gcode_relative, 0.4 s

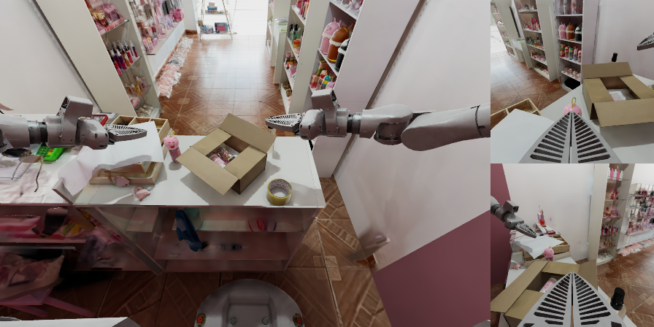R 611 -53 228, 43 85 -31, 89 -46 0, 0. L 593 379 192, 61 -62 -50, -71 -70 0, 0. Base. Head 0 48. Camera 61 27 624, 67 0 -74, 1 -100 0

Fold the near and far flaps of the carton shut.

T1 G91 G1 X5.4 Y-62.3 Z-54.7 A-11.8 B3.4 C4.3 S0.4
T2 G91 G1 X-0.2 Y-0.2 Z0.3 A-0.1 B0.0 C0.0 S0.0
